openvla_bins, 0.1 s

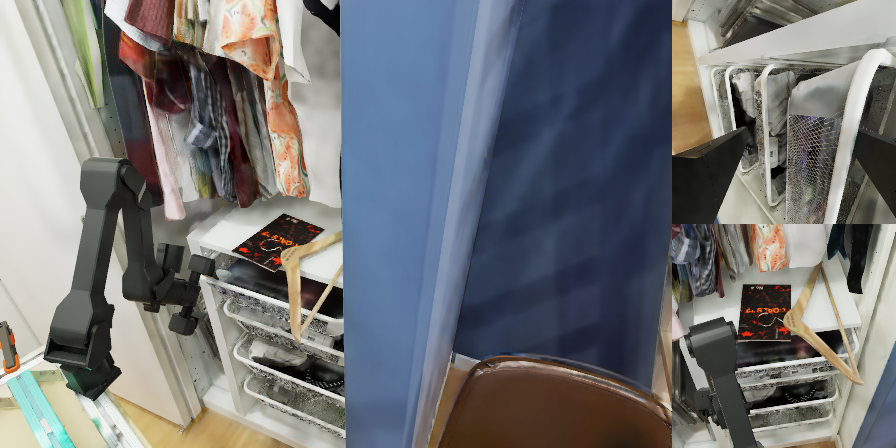R -321 183 1102, 32 22 92, 27 -95 14, 86. Camera 674, -2 -82 -57

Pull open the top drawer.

126 130 124 125 127 129 254
